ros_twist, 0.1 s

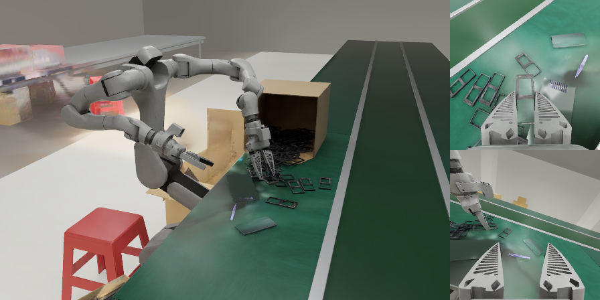R 365 -250 184, 94 1 -35, 12 -95 28, 119. L 552 -24 79, 35 -23 -91, -69 -72 -8, 49. Camera 946 -1674 810, -31 89 -34, 94 33 0

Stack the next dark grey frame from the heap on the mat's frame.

right_twist: {linear: {x: 0.000, y: 0.000, z: 0.000}, angular: {x: 0.00, y: 0.00, z: 0.00}}
right_gripper: {position: 0.119}
left_twist: {linear: {x: 0.113, y: -0.121, z: -0.025}, angular: {x: -0.19, y: -0.01, z: 1.22}}
left_gripper: {position: 0.041}
